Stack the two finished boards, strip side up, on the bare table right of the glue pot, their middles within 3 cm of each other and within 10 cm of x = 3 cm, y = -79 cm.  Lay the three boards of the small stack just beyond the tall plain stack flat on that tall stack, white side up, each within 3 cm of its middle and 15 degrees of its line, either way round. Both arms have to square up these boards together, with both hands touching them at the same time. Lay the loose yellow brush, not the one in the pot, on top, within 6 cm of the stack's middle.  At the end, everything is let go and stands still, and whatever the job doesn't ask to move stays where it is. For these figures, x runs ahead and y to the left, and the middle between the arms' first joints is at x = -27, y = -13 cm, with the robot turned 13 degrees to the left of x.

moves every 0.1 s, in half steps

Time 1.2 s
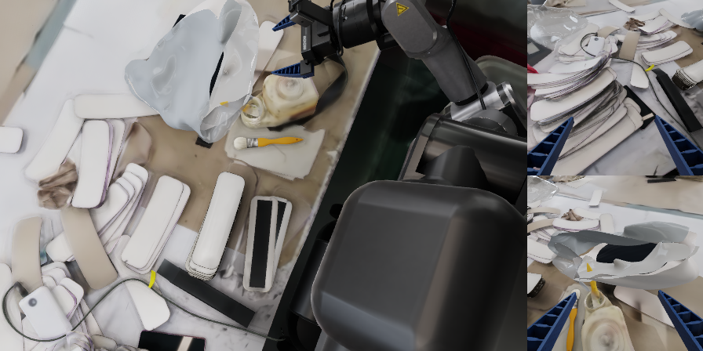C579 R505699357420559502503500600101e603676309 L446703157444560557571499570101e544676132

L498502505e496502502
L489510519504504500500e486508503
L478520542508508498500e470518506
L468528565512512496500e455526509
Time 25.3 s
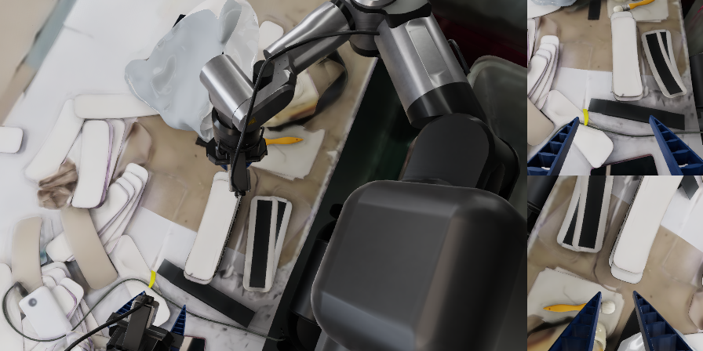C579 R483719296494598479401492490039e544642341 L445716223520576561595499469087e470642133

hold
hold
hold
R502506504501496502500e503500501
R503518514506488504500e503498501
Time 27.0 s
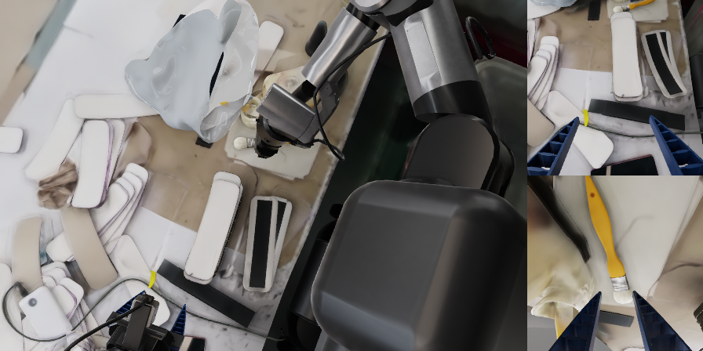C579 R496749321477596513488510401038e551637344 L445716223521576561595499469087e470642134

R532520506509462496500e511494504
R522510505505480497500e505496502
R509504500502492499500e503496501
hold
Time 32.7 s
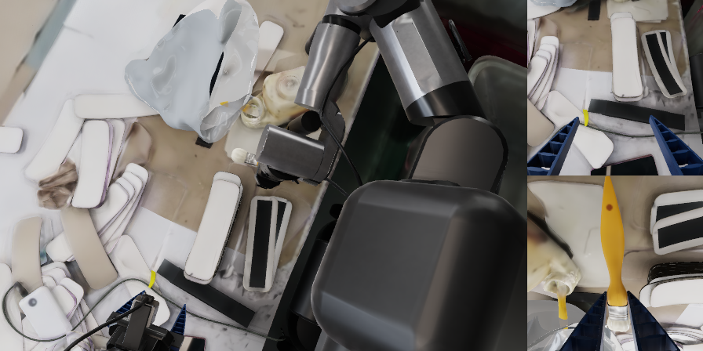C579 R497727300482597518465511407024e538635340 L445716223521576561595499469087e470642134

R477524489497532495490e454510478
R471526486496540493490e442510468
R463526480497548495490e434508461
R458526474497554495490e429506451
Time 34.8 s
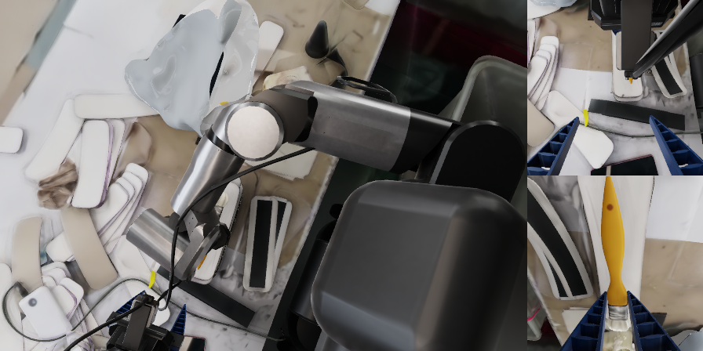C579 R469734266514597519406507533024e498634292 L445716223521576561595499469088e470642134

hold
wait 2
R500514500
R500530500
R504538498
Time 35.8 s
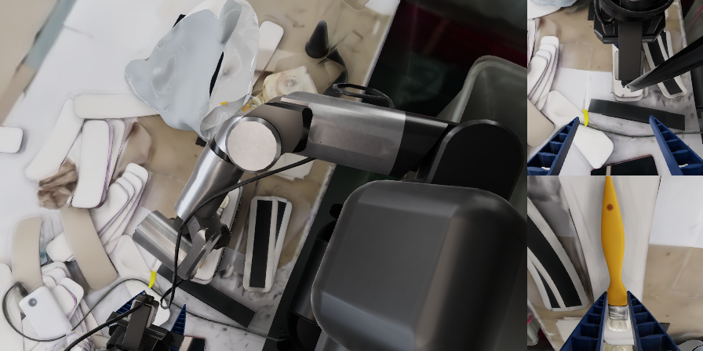C579 R468742266513597520406506533025e499639289 L445716223521576561595499469087e470642134

R502504499497500499521e504512507
R503500496497500499517
hold
hold
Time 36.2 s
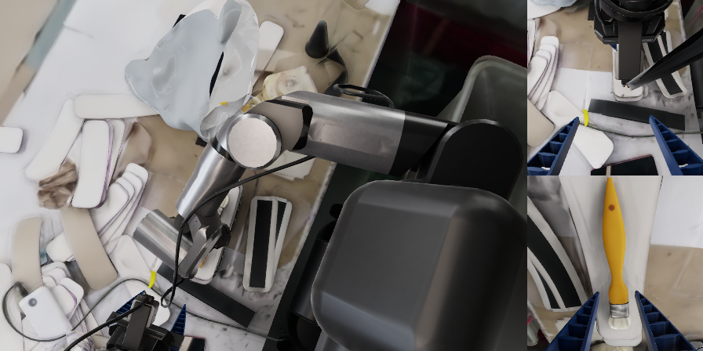C579 R469743266514597519406507533044e499639291 L445716223521576561595499469088e470642134

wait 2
R506466495
R512430492498498501500
R526424476495492507500
R547438463492490511500
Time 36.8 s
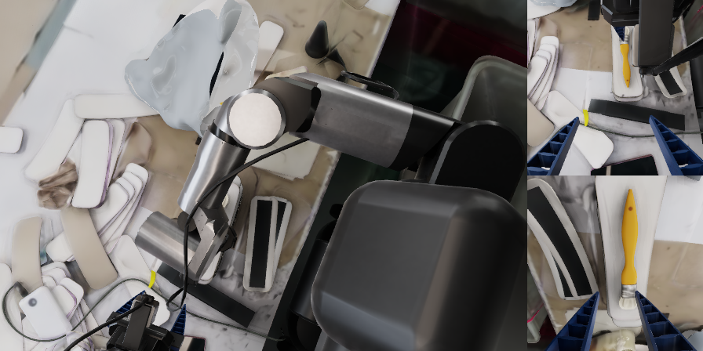C579 R474731263511598517405505530044e499632296 L445716223521576561595499469088e470642134

R560448455489486510500
R559448457488486508500
R559448457488486508540
R559448457489486510540e507442505
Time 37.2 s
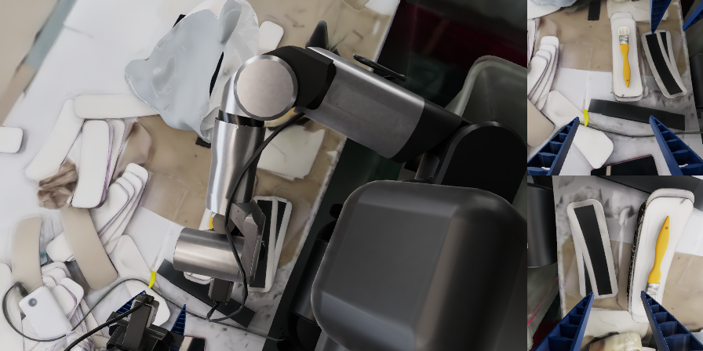C579 R486721253503599510402501522068e501623301 L445716223521576561595499469088e470642134

R534468474495492507540e503458496
R508488498501496502523
R500500504502500499511
hold
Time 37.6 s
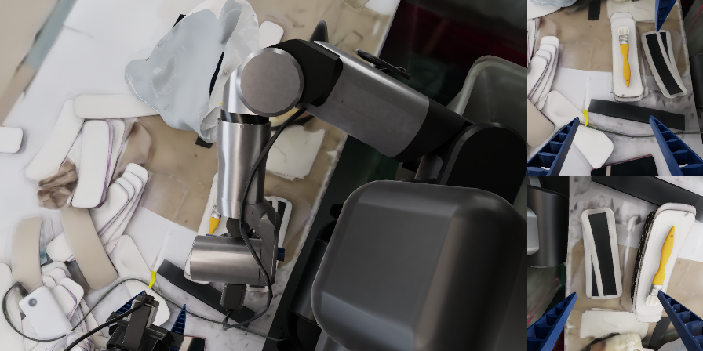C579 R489718251501600508402500519101e501619301 L445716223521576561595499469088e470642134

hold
hold
R502522499e496514493
R509576491502504499500e489550478
R527632482e485592461
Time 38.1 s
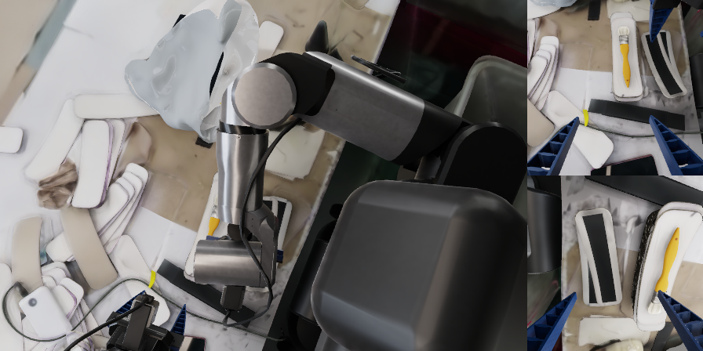C579 R489728250500600509402498520101e500625298 L445716223521576561595499469088e470642134

R550658475e491614451
R561646470500498496500e500606451
R550598475498496496500e505574464
R526540489e504532485
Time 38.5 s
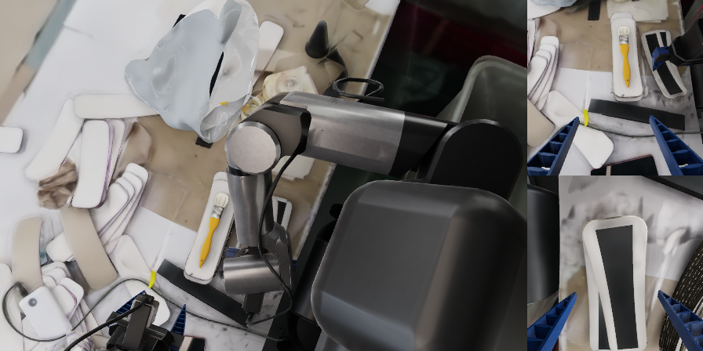C579 R498752245502600509402500519101e499642290 L445716223521576561595499469088e470642134

R508508498
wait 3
R501504497
R500508496
R498512496e512536510
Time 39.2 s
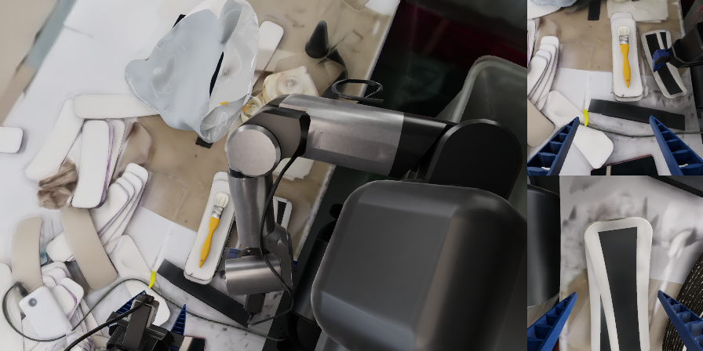C579 R498753245501600509402500519101e500643290 L445716223521576561595499469088e470642134

R499510498e514542515
R504510494
R499508494
R497508495501500502500e514536506
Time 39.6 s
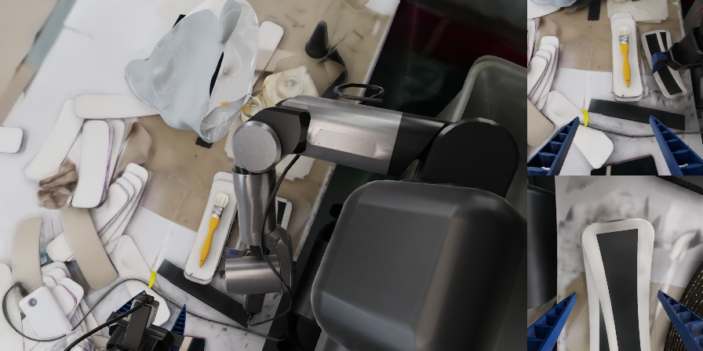C579 R498755245501600509402499519101e501649291 L445716223521576561595499469088e470642134

R499508494e519540511
R505510493
R501510497
R499510498
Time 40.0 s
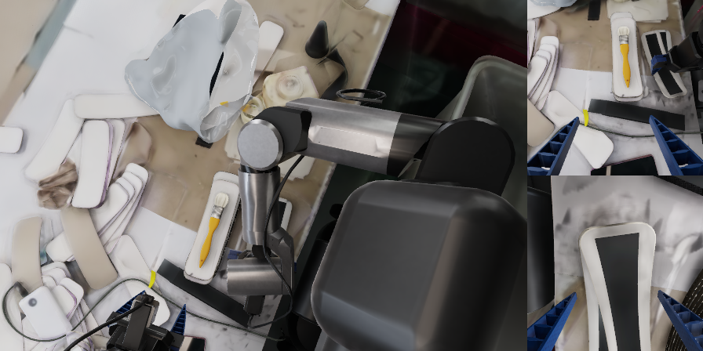C579 R498757244501600509402499519101e504654292 L445716223521576561595499469088e470642134

R499508498e512522505
R500510500e514526506
R501510497
R500510500
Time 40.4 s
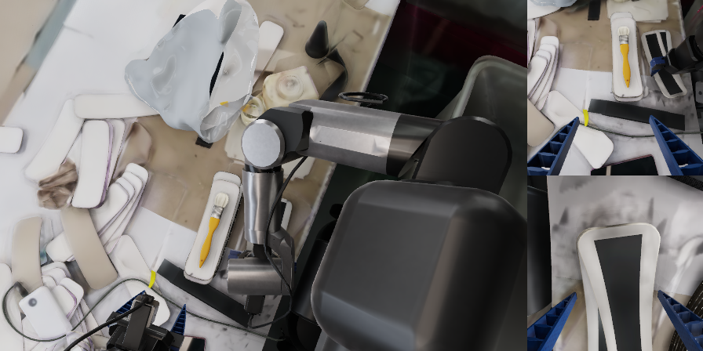C579 R498759244501600509402499519101e505657293 L445716223521576561595499469088e470642134

R499508498
R502508499
R500510500
R500508500e510516502
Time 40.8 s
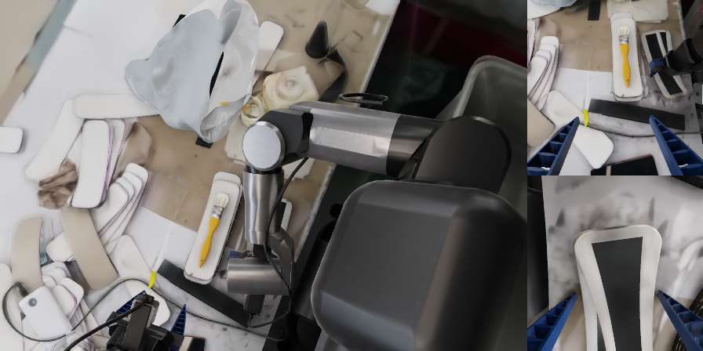C579 R498760244501600509402499519101e506658292 L445716223521576561595499469088e470642134

R500508500e511518504
R500500500
hold
hold
hold
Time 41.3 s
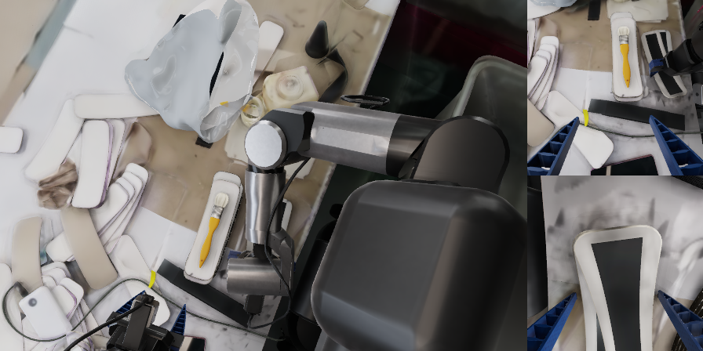C579 R498760244501600509402499519101e507660293 L445716223521576561595499469088e470642134

R500498500500500500460
R500498500500500500460
R500498500500500500460
R500500500500500500460
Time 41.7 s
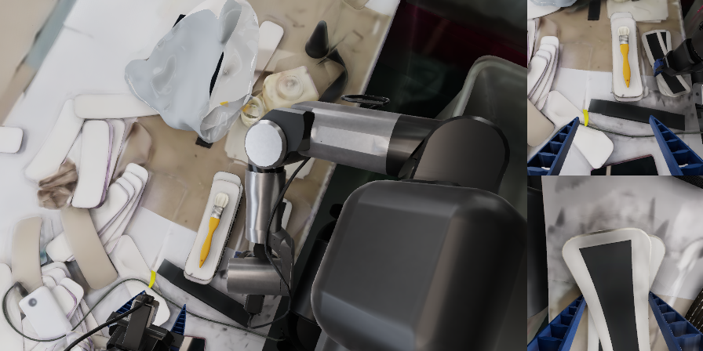C579 R498760244501600509402499519074e507660293 L445716223521576561595499469088e470642134

R500500500500500500460
R500500500500500500460
R502474504
R504450509500504500490
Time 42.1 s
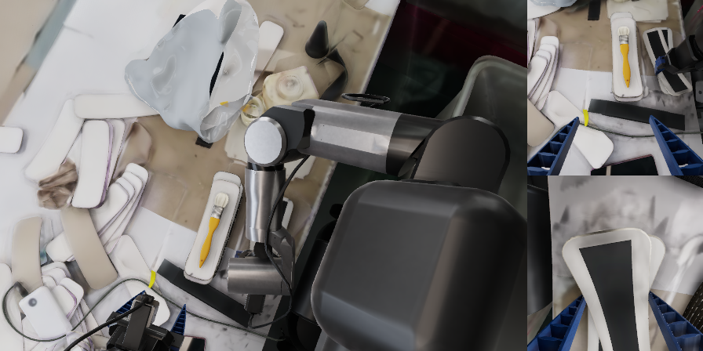C579 R498757245501600509402500520074e507658295 L445716223521576561595499469088e470642134

R517440539498512501490
R532440569500518500490
R540442585502520499490e510436582
R540442581500518500490e515428580
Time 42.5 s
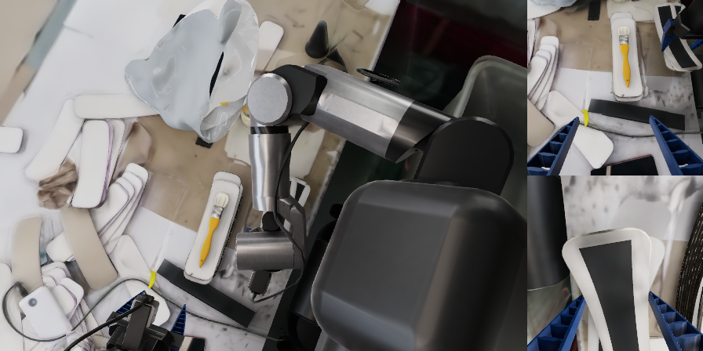C579 R505745257503600508406500533074e509649309 L445716223521576561595499469088e470642134

R538444586501518502490
R542444584500520500490
R542444584500520500490
R540442581500520500490e560430575
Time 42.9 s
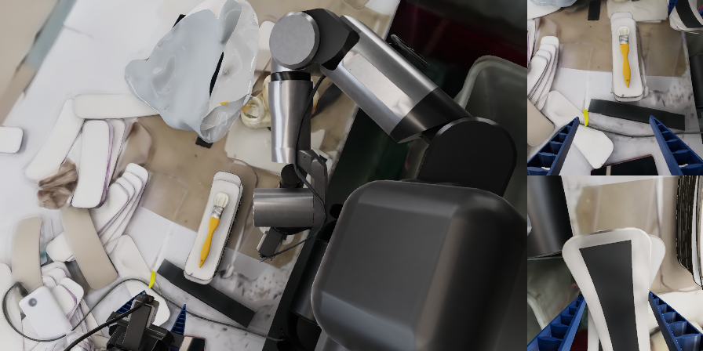C579 R514733275504600508411500546074e517638325 L445716223521576561595499469088e470642134

R523466547500512500490e533452539
R506490517
hold
hold
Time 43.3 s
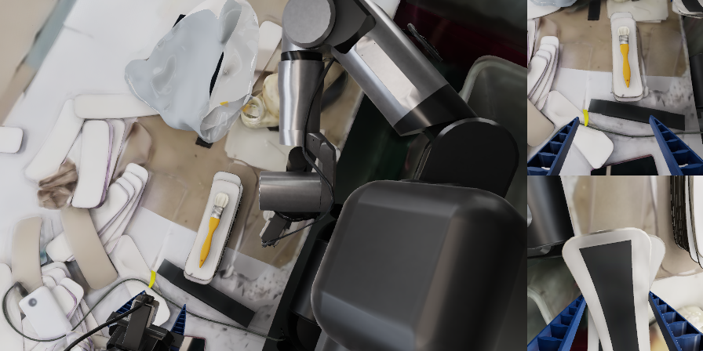C579 R515731278504600508413500549074e522632330 L445716223521576561595499469088e470642134

hold
R518504527
R532506551
R544508563
R529506537
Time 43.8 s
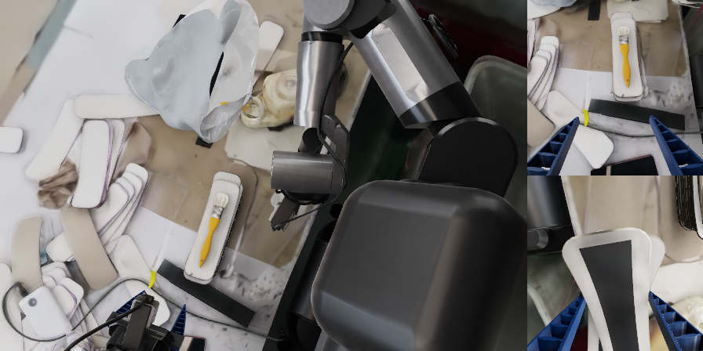C579 R521731287503600508413499549074e531630337 L445716223521576561595499469088e470642134

R530506539e554508529
R536508549e577506538
R545508560
R528506535
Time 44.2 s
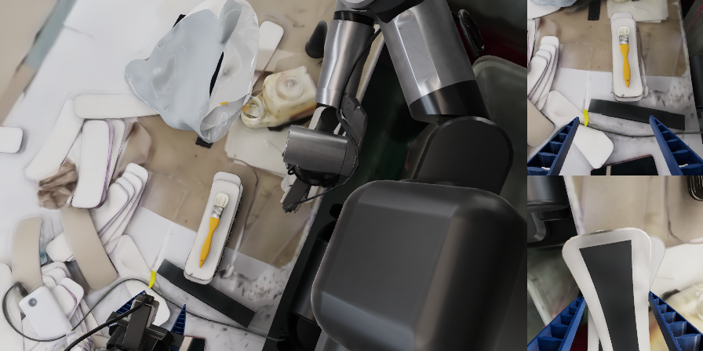C579 R527733297503600508413499549074e544629343 L445716223521576561595499469088e470642134

R530506539
R536508549e581494520
R546508562e597490519
R528506535
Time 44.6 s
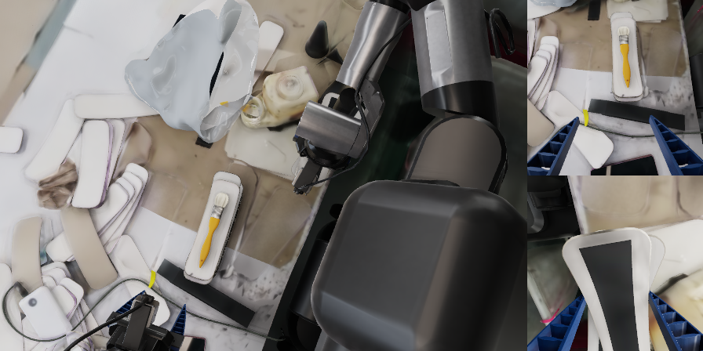C579 R533734306504600508413500549074e558627346 L445716223521576561595499469088e470642134

R528506538
R530506552
R544508567
R528506539e548490498
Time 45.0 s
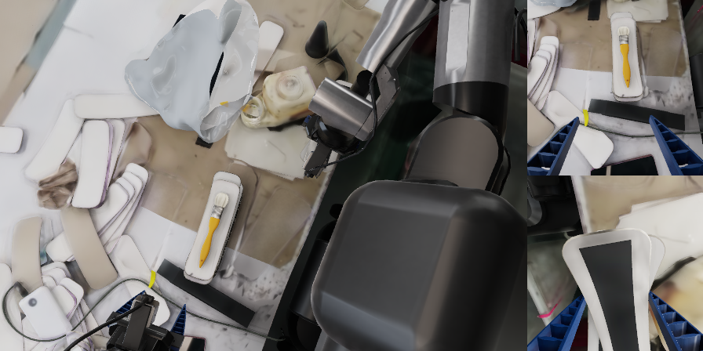C579 R539735316504600508413499549074e569621346 L445716223521576561595499469088e470642134

R529506541e547490495
R534508550
R546508566
R531506540
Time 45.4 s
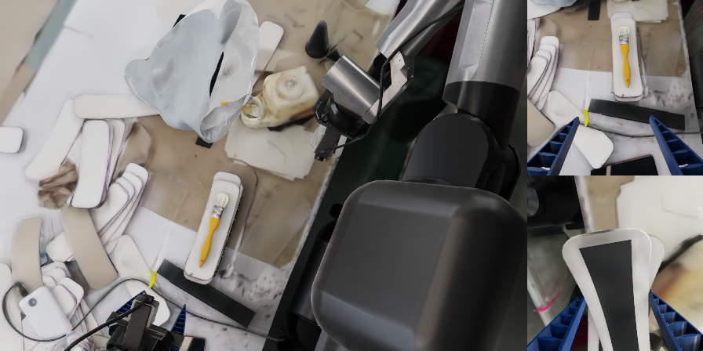C579 R545736325503600508413499549074e578617345 L445716223521576561595499469088e470642134

R531506540
R534508550
R546508566
R529506541
